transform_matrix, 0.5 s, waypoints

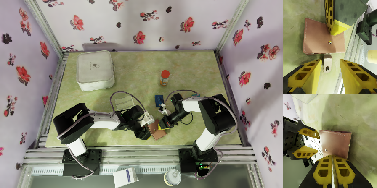R 148 -114 29, -33 70 -64, 25 -59 -77, 0. L 120 -39 28, -13 -65 -75, -80 -38 47, 42. Camera -170 0 972, 50 -1 -87, -1 -100 0
right matrix: 0.913 0.248 -0.325 0.148 0.408 -0.590 0.696 -0.114 -0.019 -0.768 -0.640 0.029; gripper: 0.000
left matrix: 0.589 -0.798 -0.131 0.120 -0.660 -0.381 -0.647 -0.039 0.466 0.467 -0.751 0.028; gripper: 0.042

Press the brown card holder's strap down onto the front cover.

right matrix: 0.909 0.266 -0.320 0.150 0.416 -0.616 0.669 -0.119 -0.019 -0.741 -0.671 0.023
left matrix: 0.577 -0.805 -0.140 0.119 -0.670 -0.368 -0.645 -0.040 0.467 0.466 -0.751 0.029
